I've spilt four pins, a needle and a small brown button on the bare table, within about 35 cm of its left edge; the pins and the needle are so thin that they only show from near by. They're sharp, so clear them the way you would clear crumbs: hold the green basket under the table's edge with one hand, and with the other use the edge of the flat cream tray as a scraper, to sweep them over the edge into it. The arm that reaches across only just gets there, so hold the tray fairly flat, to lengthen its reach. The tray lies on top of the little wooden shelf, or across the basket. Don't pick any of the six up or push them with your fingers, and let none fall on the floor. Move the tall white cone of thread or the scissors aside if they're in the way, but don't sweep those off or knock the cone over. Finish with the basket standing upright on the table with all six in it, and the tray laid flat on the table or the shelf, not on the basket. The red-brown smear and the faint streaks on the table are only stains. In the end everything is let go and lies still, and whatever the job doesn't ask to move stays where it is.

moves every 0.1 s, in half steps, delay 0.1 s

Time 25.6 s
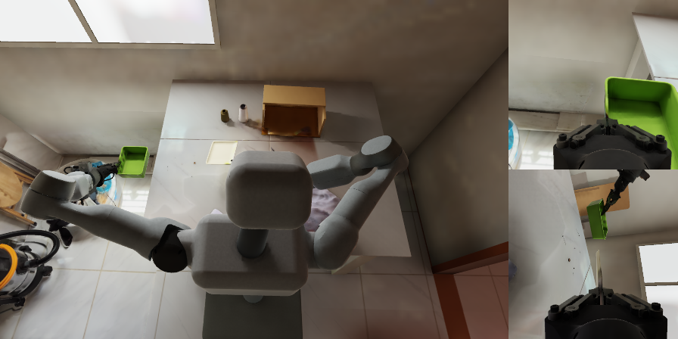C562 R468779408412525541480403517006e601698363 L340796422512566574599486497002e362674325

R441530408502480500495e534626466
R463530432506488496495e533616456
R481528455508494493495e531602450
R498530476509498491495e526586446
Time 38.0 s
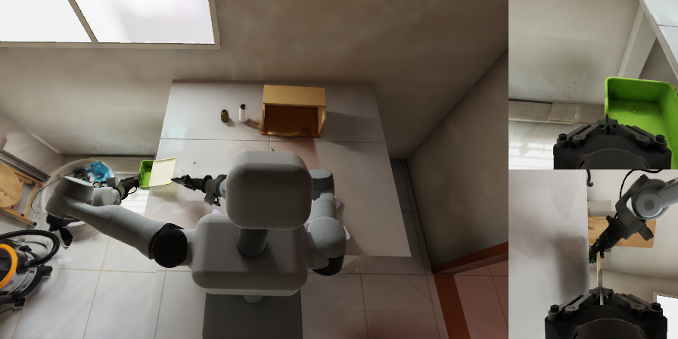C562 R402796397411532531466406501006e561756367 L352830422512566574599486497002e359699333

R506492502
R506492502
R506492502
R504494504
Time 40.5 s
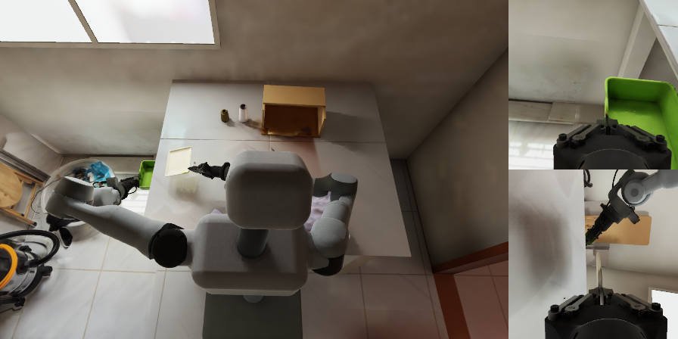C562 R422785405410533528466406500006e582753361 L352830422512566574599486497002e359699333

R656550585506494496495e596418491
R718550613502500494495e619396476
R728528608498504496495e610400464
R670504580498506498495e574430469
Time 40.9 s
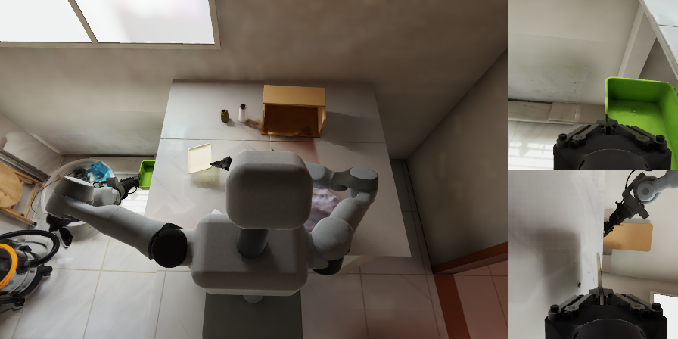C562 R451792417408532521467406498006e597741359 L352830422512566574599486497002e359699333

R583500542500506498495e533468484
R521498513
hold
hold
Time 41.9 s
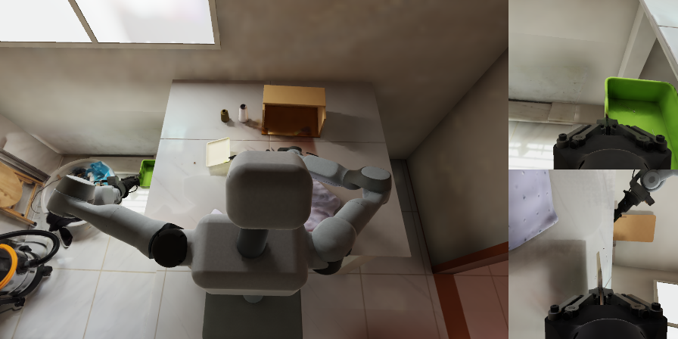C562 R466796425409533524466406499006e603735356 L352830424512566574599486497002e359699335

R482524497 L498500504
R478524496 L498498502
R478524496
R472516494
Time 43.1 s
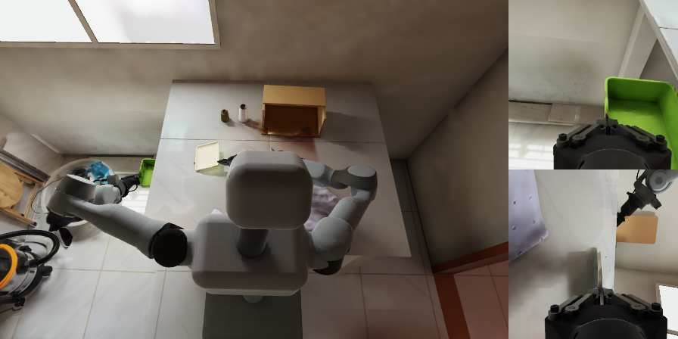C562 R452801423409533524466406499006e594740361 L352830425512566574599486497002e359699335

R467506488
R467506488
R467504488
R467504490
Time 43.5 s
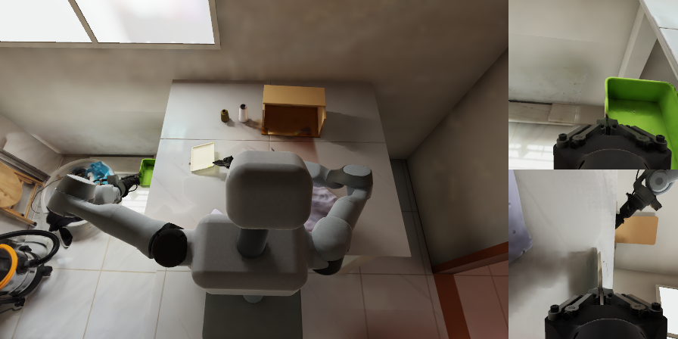C562 R446801421409533524466406499006e591741363 L352830425512566574599486497002e359699335

R473504492
R473506492
R473506492500498500495
R469506490
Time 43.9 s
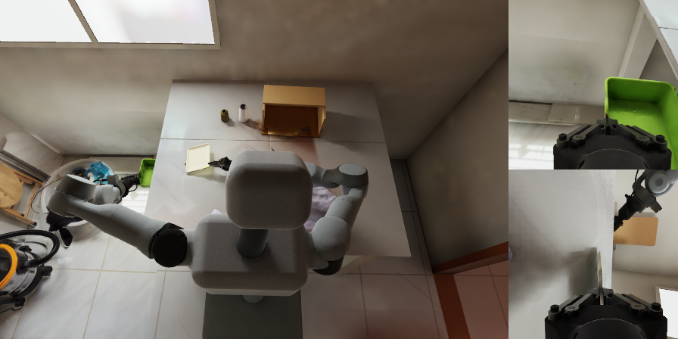C562 R441801420408532524466406498006e588743364 L352830425512566574599486497002e359699335

R469506492
R467504490
R467504490
R473504492
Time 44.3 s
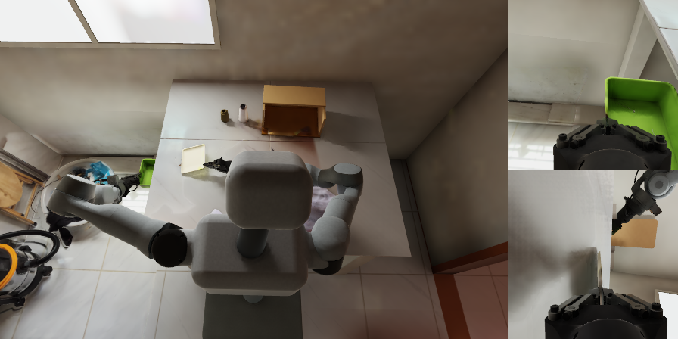C562 R435801419408532523466406498006e584744366 L352830425512566574599486497002e359699335

R473506492
R473506492
R469506490
R469504490498498498495
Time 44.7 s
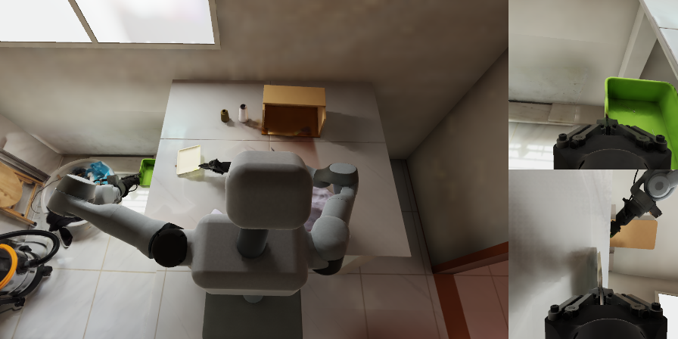C562 R430801417408532523466406498006e580745367 L352830425512566574599486497002e359699335

R469504490
R469504492
R474506494
R473506492
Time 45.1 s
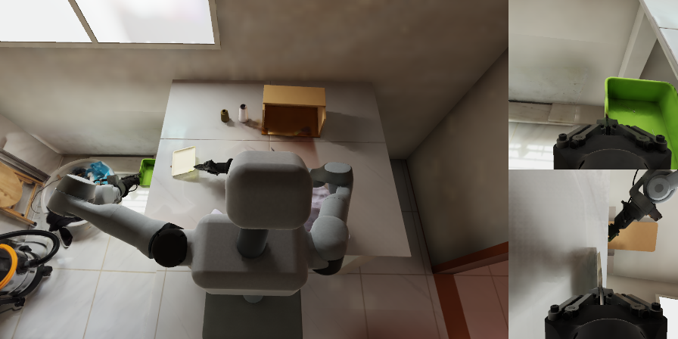C562 R424801416408533522466406498006e576746369 L352830425512566574599486497002e359699335

R471506490
R469506488
R469506488
R469506490
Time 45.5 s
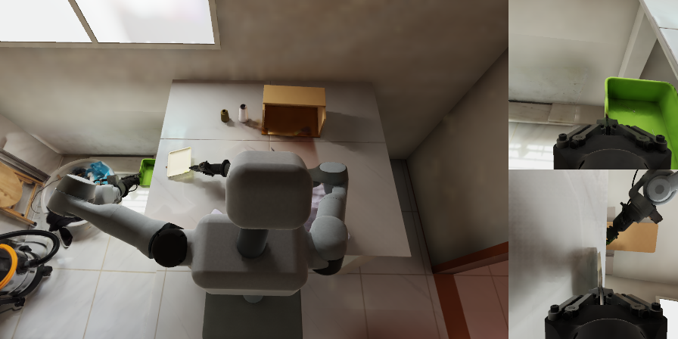C562 R419801415408533522466406498006e572747370 L352830425512566574599486497002e359699335

R469506490500498500495
R473504490
R473504490
R471504490
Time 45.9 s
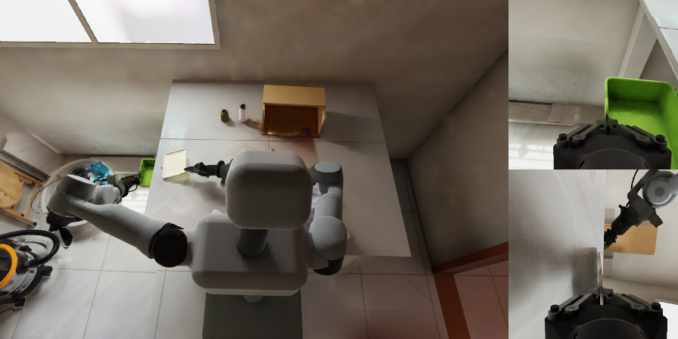C562 R413801413408532522466406498006e568749371 L352830425512566574599486497002e359699335

R469504488
R467504488
R467506488
R469506488
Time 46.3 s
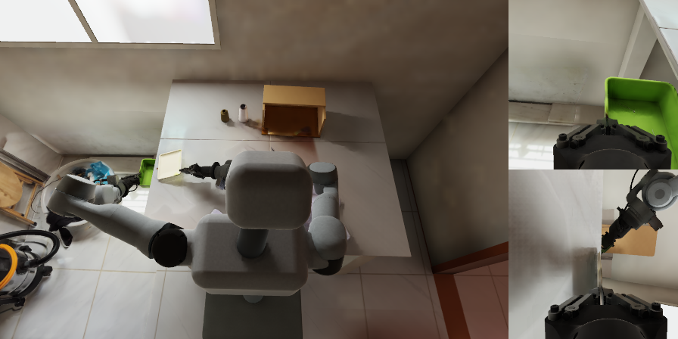C562 R408801411408532522466406498006e563750371 L352830425512566574599486497002e359699335

R473504490
R475504490
R475504492e479516493
R483506493e485516493
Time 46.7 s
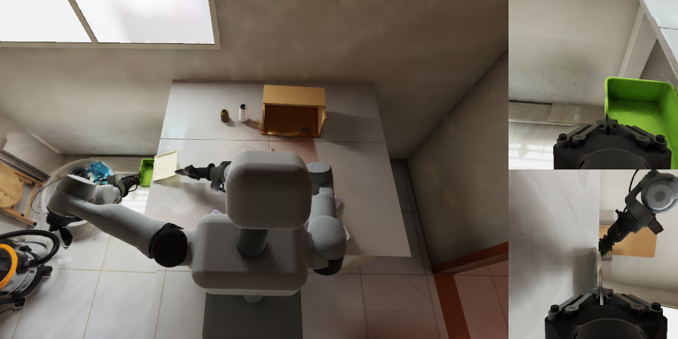C562 R403801410408532522466406497006e559751371 L352830425512566574599486497002e359699335

R492506495
R502494498
R506482500
R506480502
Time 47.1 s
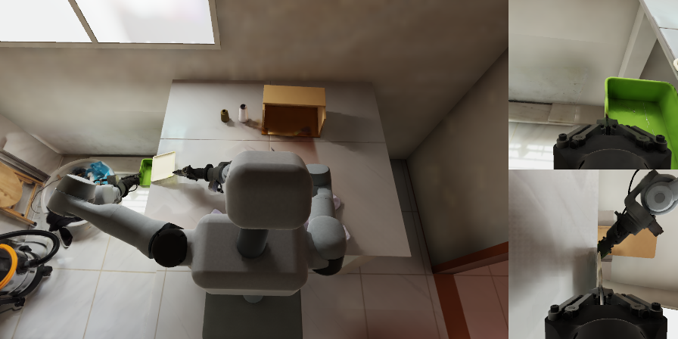C562 R401800409408533521466406498006e558752371 L352830425512566574599486497002e359699335

R515486507
R523494506500500502495
R529500508 L490500501
R528504506502500502495 L478500502
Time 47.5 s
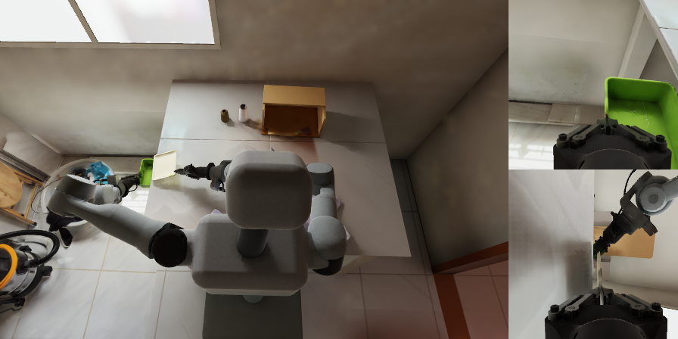C562 R404798409408532521467406498006e561751371 L351830425512566574599486496002e359699335

R526506502 L472500500
R526512498 L474500500
R518512497 L482500499
R514514497 L484500501
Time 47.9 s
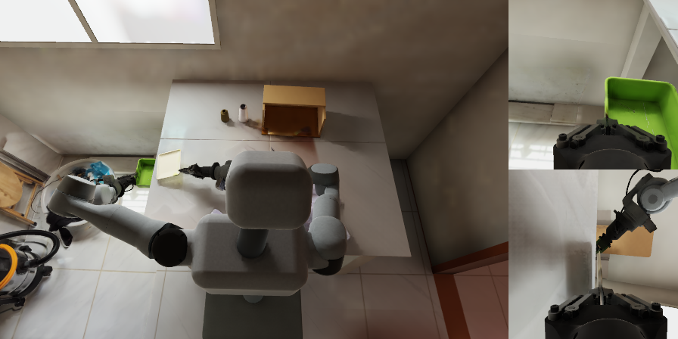C562 R409798410407531522468405497006e565751370 L347830425512566574599486496002e359700335

R512514497e507514489 L484500501
R512518497e509516487 L482498499
R508512499 L488498499
R504512502 L490498501
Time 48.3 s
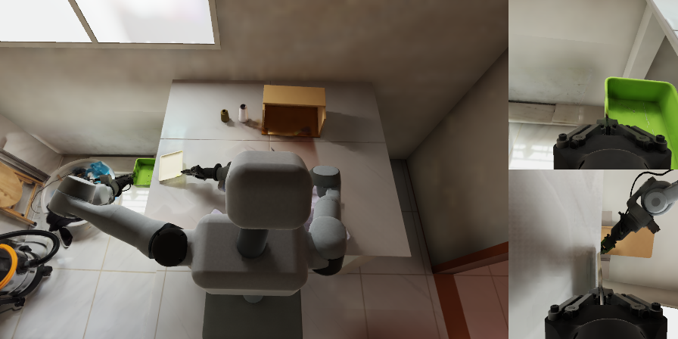C562 R411801409407531521468405497006e567752369 L344830425512566574599486496002e359701335

R504512502 L490496501
R504516502 L488494501
R504518500 L490494499
R504518500 L492496501
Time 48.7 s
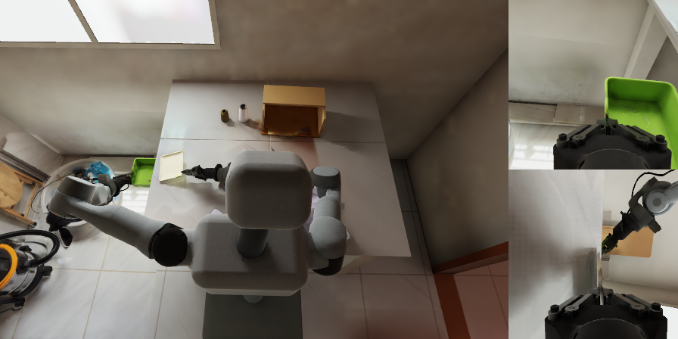C562 R411801410407530521469405496006e567753368 L342829425512566574599486497002e359701335

R504518500 L494496498
R504516500 L494494498
R504516498 L494492498
R504516498 L494494500
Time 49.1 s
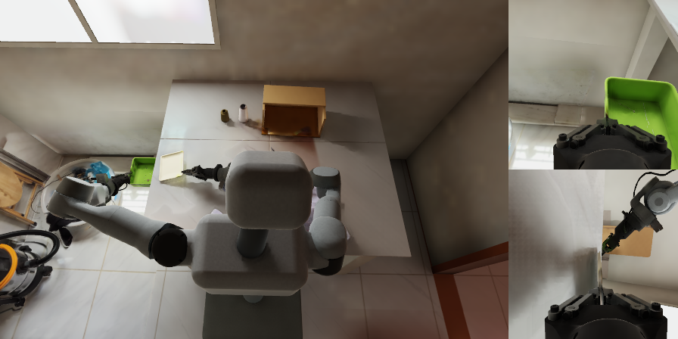C562 R411802410407530521469405496006e567753368 L341828425512566574599486497002e359700334

R504516498 L494494500
R504514498 L496494498
R502510498 L496492498
R502508498 L498494498
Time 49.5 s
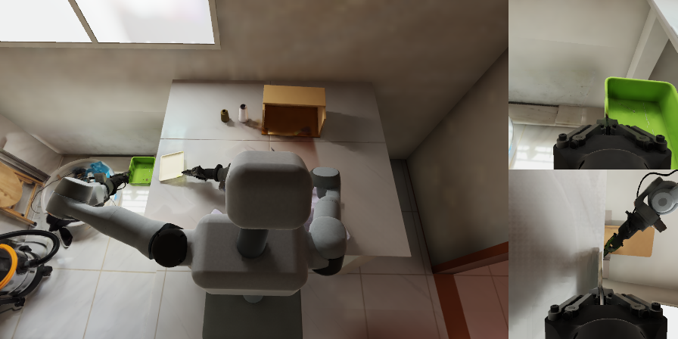C562 R411802410407530521468405497006e567753368 L340826425511566574599487497002e358700333

R502506498 L500494498
R500504498 L500494498
hold
hold
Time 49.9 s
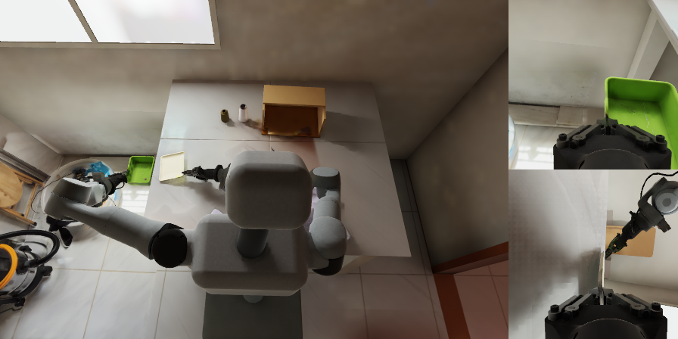C562 R411803410407531521468405497006e567754368 L339824426511566574599487497002e358699332

L504502498
L504502498
L504502498
hold
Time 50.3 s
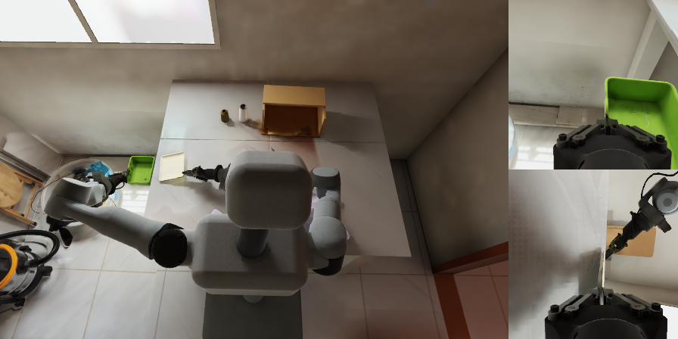C562 R411803410407531521468405497006e567754368 L339824425512566574599487497002e358699332

hold
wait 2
L502492506e502492506
L510466523500502498498e512470521
L511428541498504498498e522442535
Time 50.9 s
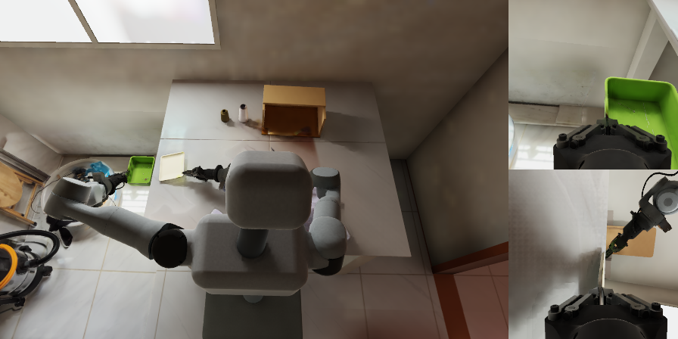C562 R411803410407531521468405497006e567754368 L339824425512567574599486497002e359697333

L500392552e533416536
L481372543e536408528
L468380526502498504498e533416514
L471416512502496504498e522442504
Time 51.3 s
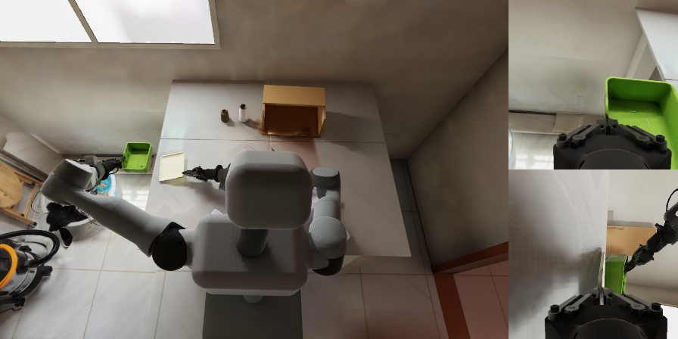C562 R411803410407531521468405497006e567754368 L338802435513567573599485495002e364683339

L488468501e510476501
L498496496
hold
hold
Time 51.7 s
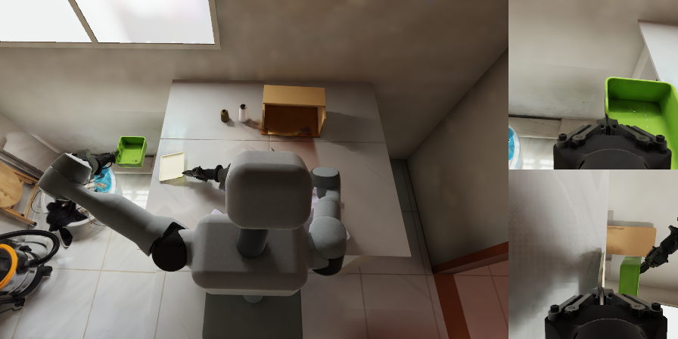C562 R411803410407531521468405497006e567754368 L336795435511566574599487497002e367676340

hold
L522498527502500502498e509498513
L582498582504500504498e531492546
L666506637e558492584
L737526644e575500601
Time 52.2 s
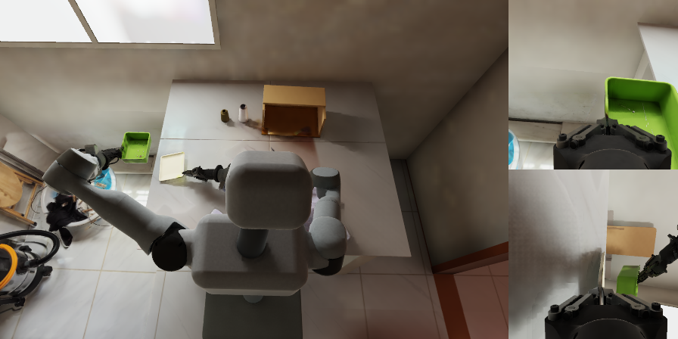C562 R411804410407531521468405497006e567754368 L345795446508565575599489498002e371676345

L748550601496504494498e575512593
L684552545493504492498e552514562
L581528510e522510527
L512508499
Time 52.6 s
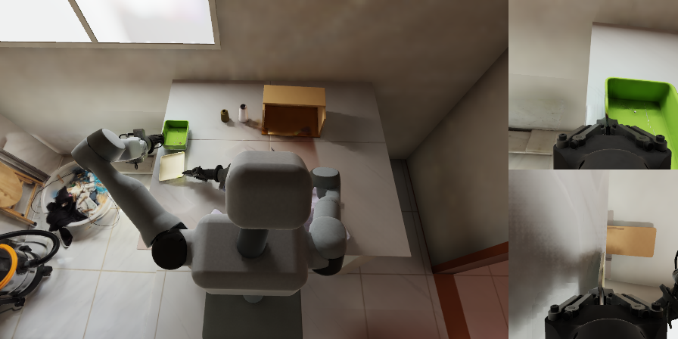C562 R411804410407531521468405497006e567754368 L384802464512566574599486496002e383677361

L498500500
hold
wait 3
R500500500500500500514 L500500502500500500533
R500500500500500500512 L500500500500500500533
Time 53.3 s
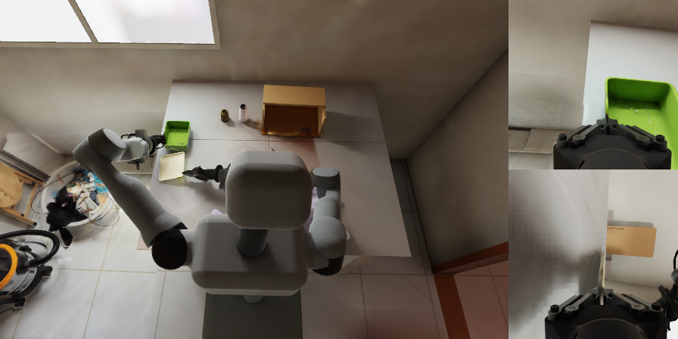C562 R411804410407531521467406497007e567754368 L385802464512566574599486496005e383677361

R500496502500500502509 L500500500500500500526
R498490504 L500500500500500500508
R498492504
R500494504
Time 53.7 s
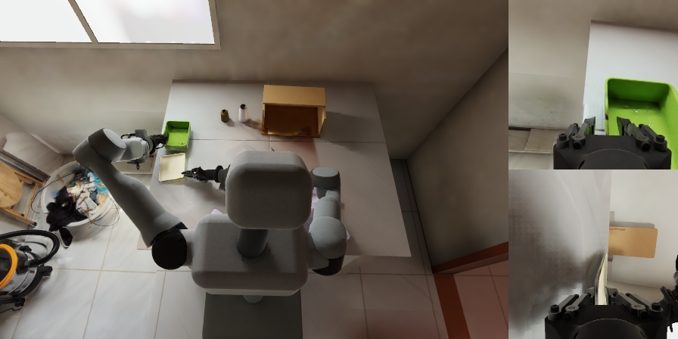C562 R412804409407531521467406497017e567754368 L385802464512566574599486496034e383677361

R500494502
hold
R504502500497502486500
R506508500494502472500
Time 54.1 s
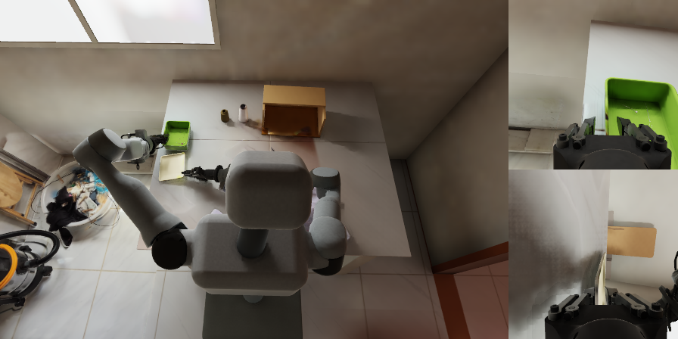C562 R412805409408533521465406498017e567753368 L385802464512566574599486496035e383677361

R506500500496502468500 L498496494
R506498500496502470500 L497490488
R510492493499500482500 L497486484
R516490493501500492500 L499484482
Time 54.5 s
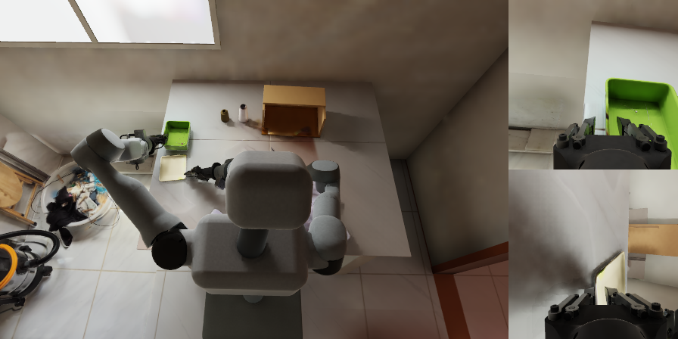C562 R414807409418552521447415503017e566747372 L385801463512566574599486497035e383676360

R524490494 L499484480
R528486496 L498484478
R524486498 L499486480
R518482501500500502500 L499486480
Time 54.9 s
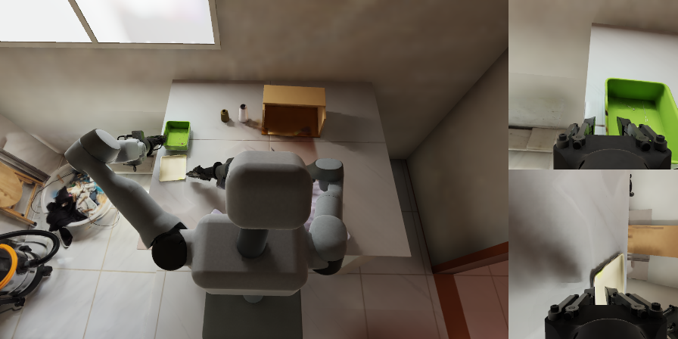C562 R418805408419554521445417502017e568745372 L384797459512566574599486497035e382672357

R516476501 L498482478
R514472501500500504500 L496480476
R514472499502500504500 L498480476
R514474499500500504500 L498482476
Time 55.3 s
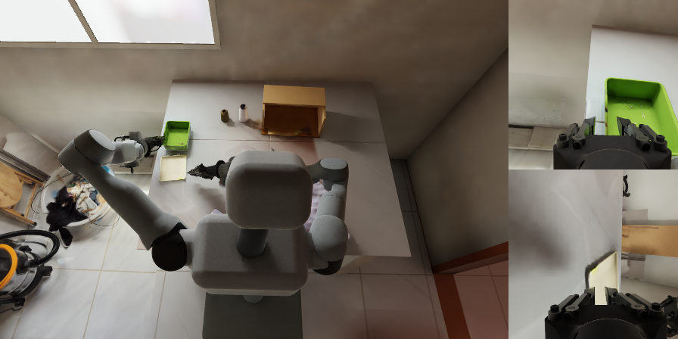C562 R420800407418553521447415502017e572743372 L383794455512566574599486497035e381668353

R514472499500500506500 L498482476
R510478501 L499486482
R508490501 L499494492
R502496500
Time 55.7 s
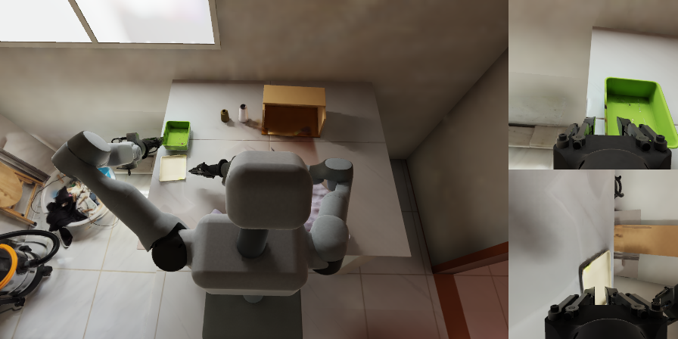C562 R422796407416550521449414502017e575742371 L383790451512566574599486497035e380665350

hold
hold
hold
hold
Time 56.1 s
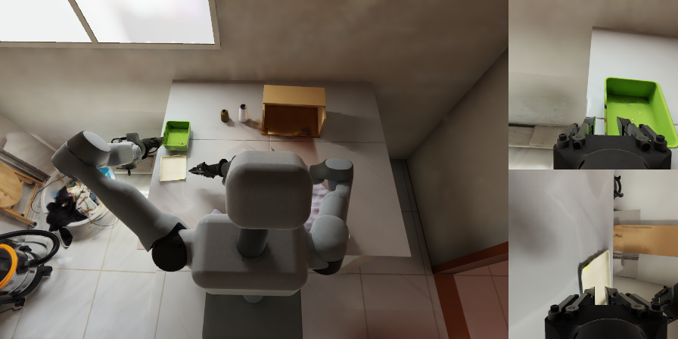C562 R422795407416550521449414502017e576742371 L383790451512566574599486497035e380665350

hold
hold
hold
hold
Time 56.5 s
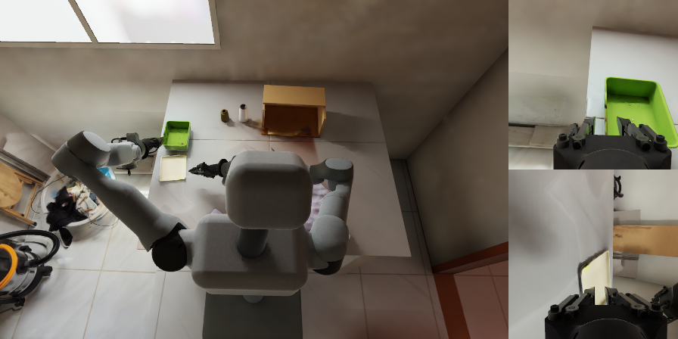C562 R422795407416550521449414502017e576742371 L383790451512566574599486497035e380665350

hold
hold
hold
hold
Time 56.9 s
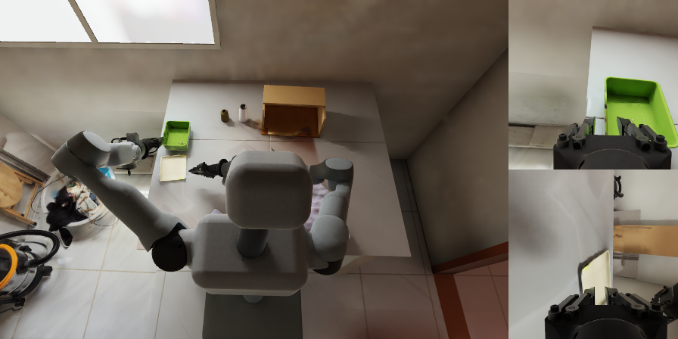C562 R423795407416550521449414502017e576742371 L383790451512566574599486497035e380665350

done
